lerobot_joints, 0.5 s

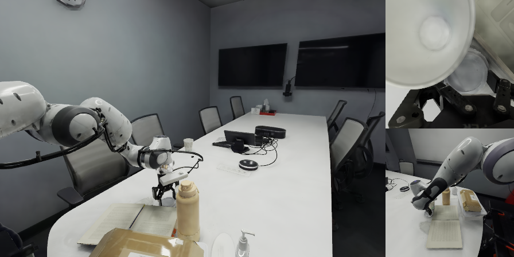R joints 6 76 -4 -60 -3 135 -63, 729 34 27, -2 -8 -100, -93 37 -1, 76. Camera 111 -532 638, 81 53 -26, 55 -84 -1
{"j1.pos": 5.6, "j2.pos": 76.0, "j3.pos": -3.6, "j4.pos": -60.4, "j5.pos": -2.9, "j6.pos": 134.9, "j7.pos": -63.0, "grip.pos": 86}

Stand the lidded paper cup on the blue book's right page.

{"j1.pos": 6.8, "j2.pos": 68.9, "j3.pos": -3.0, "j4.pos": -55.2, "j5.pos": -3.7, "j6.pos": 122.6, "j7.pos": -70.3, "grip.pos": 86}
